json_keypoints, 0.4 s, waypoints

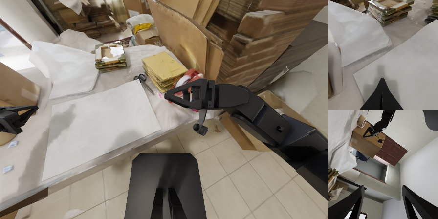R 371 6 248, -2 100 7, -56 -7 83, 59. L 397 508 136, 87 -10 -48, -18 -97 -14, 0. Base. Camera 217 24 438, 50 -1 -86, 0 -100 2
{"right": {"points": [373.5, -114.2, 239.9, 393.0, 8.3, 215.6, 349.0, 2.8, 281.1]}, "left": {"points": [291.8, 519.9, 193.3, 394.9, 498.4, 134.9, 398.6, 517.9, 137.6]}, "base": [0.0, 0.0, 0.000]}

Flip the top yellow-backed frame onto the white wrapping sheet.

{"right": {"points": [377.7, -115.3, 240.0, 398.5, 7.5, 218.2, 345.5, 1.2, 277.3]}, "left": {"points": [318.5, 485.7, 196.6, 419.6, 460.7, 136.2, 424.8, 479.5, 140.5]}}
